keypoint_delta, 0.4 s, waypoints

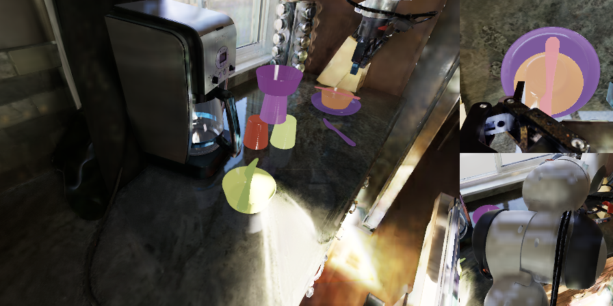R 453 281 853, -1 100 0, -64 0 -77, 88. Camera 430, 1 61 79, 100 -2 0

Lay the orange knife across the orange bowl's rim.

R498496490507500501499501496
